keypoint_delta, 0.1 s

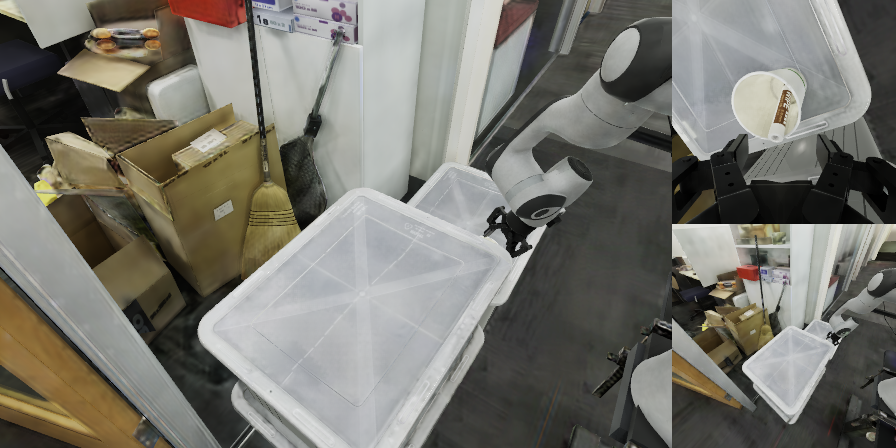R 402 865 781, -29 93 20, 38 31 -87, 60. Camera 727, -3 70 71, 100 5 0

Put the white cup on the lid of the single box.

done
